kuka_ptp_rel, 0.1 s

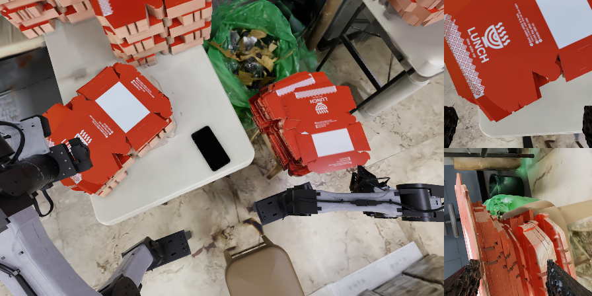R joints -112 158 74 -1 -64 5, 7 -618 -13, 82 -36 -44, -40 19 -90, 50. L joints 13 77 100 -83 7 11, 279 277 471, 49 1 -87, 0 -100 0, 94. Camera 42 -11 984, 25 -9 -96, -34 -94 0

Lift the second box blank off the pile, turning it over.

R: PTP_REL {A1 0.05, A2 -0.02, A3 -0.05, A4 0.01, A5 0.00, A6 0.04}
